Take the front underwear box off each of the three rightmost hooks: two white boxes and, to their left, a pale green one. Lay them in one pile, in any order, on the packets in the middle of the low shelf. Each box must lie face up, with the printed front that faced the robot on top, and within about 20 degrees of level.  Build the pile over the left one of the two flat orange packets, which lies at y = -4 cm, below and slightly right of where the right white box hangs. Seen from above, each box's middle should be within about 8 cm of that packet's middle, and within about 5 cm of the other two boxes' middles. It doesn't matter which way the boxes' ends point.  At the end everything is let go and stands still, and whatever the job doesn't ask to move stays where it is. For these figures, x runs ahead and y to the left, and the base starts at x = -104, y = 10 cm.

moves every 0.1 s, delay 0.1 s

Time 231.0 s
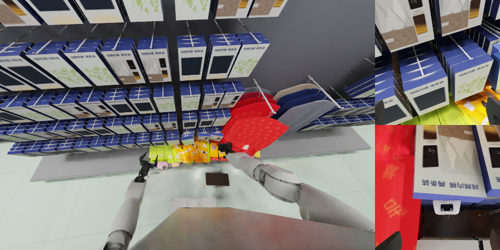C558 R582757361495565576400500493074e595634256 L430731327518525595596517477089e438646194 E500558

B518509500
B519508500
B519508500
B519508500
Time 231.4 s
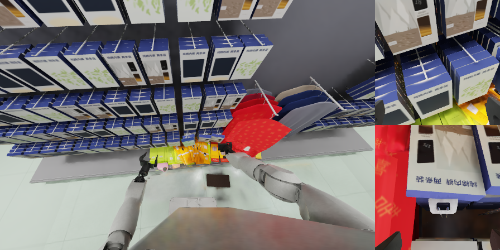C558 R581762364494565576400500492074e595639259 L429736329517525595596517478089e438651196 E500558

B518508500
B518508500
B514507500
B509505500
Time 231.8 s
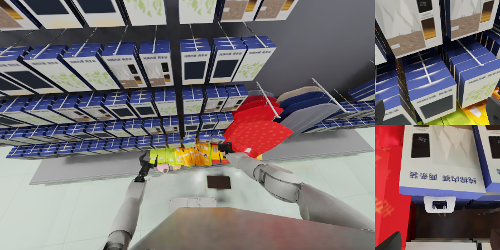C558 R578757366494565576400500492074e592635260 L426731331517525595596517478089e435647197 E500558

B505503500
hold
hold
hold
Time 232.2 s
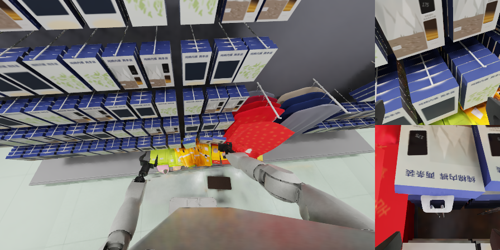C557 R581757366495565576400500493074e593635261 L429731332518525595596517478089e437646198 E500558

R501503507
R501505512
R497507523
R491506530
R491507524 L500502500
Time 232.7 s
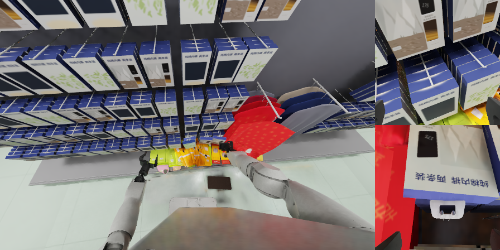C557 R583758371495565576400501493074e582636264 L429729332518524595596517478089e437647197 E500558

R496510522e482518513 L499507497
R505511513e488516509 L500504498
R508516515e492518510
R502515518 L500498501
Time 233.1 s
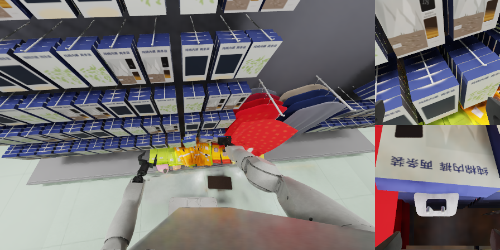C557 R582759378494564577400500493074e577640268 L429731330517525595596517478089e437652191 E500558

R498513522 L500496502
R495510522
R496510516 L501501498
R498509511
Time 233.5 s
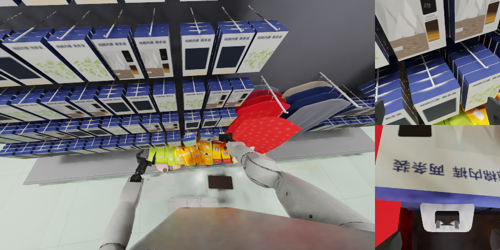C557 R582746386495564577400501493074e575629274 L428714331517524596596518479089e435643188 E500558

R499507509 L501496500
R498506508 L500494502
R498504507 L500496501
R498504508 L500498500
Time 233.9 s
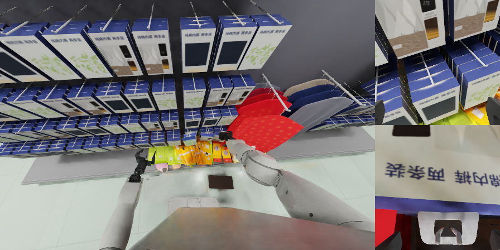C558 R582745389495564577400501492074e575629275 L428710331516524596596518479089e435643185 E500558

R498505508
R498504506
R498503504501500501460
R498502501501500501460e504504500
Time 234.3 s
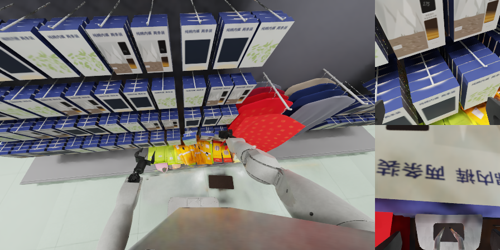C558 R584747391495564577400501493067e578632276 L431712331517525595596517478089e436646184 E500558

R499502500500500500460 L500498501
R498501500500499500467e499501501
R499502500500499501469e492500503
R500502500500500500470e492500503
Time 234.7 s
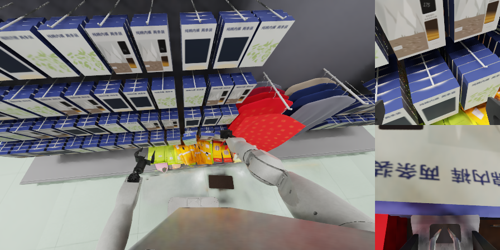C558 R584746391494564577400500492041e580632275 L431711331517525595596518478089e436646184 E500558

R497502500500501500470
R498501501
hold
hold
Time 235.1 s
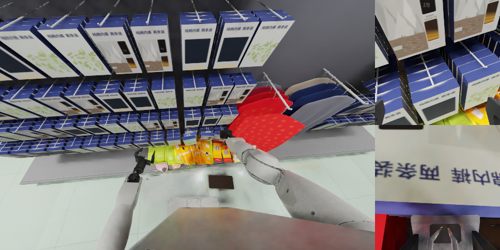C558 R583746391494564577400500492040e578632276 L431711331517525595596517478089e436646184 E500558

hold
hold
hold
hold
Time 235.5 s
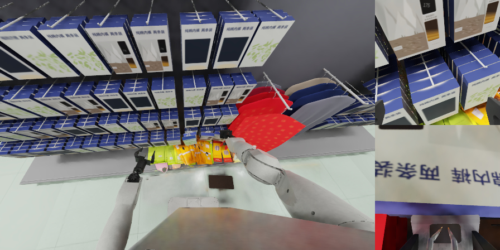C558 R583746391494564577400500493040e579632276 L431711331517525595596517478089e436646184 E500558

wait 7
R501500499
R501499497
R499497494
R503498489
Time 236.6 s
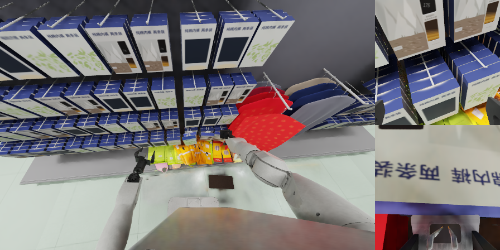C558 R583746391495564577400500493040e586633273 L431711331517525595596517478089e436646184 E500558

R503498485
R504498477
R503499468
R508502462499502503490
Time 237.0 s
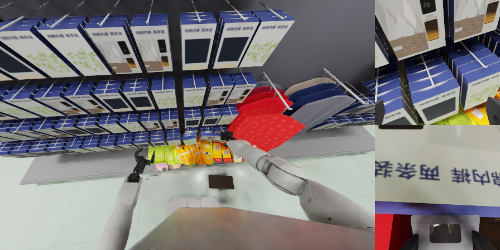C558 R582743385494563577400499493040e601634265 L431711331517525595596517478089e436646184 E500558

R515506459499506506490
R520509461499512510490
R521509463499514513490
R518510464499514514490
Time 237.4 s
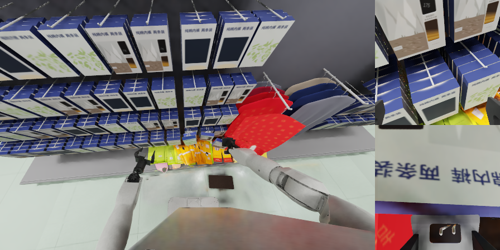C558 R586745369495564577401488504040e613635253 L431711331517525595596517478089e436646184 E500558

R514510465500514514490
R515514464500514514490
R515516464499514514490
R517518464499514514490
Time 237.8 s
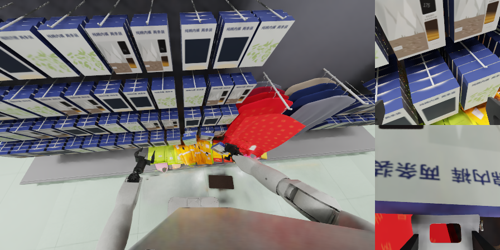C558 R592749356498564577408469523040e618638241 L431711331517525595596517478089e436646184 E500558

R517518466500514514490
R516520468500514514490
R515522468500514513490
R515524469500515513490
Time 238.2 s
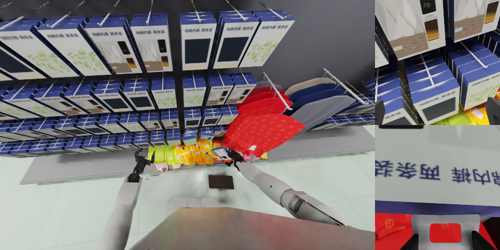C558 R599754344500564577422451540040e618640231 L431711331517525595596517478089e436646184 E500558

R512526469500515514490
R508528471500514515490
R508530473500513515490
R509531476501514515490
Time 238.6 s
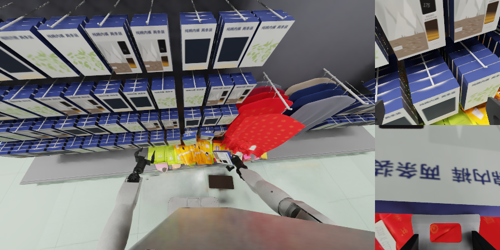C558 R606763333504563578443438554040e612644225 L431711331517525595596517478089e436646184 E500558

R509532478501514514490
R506534481500514514490
R502533486500513514490
R498521495501509509490
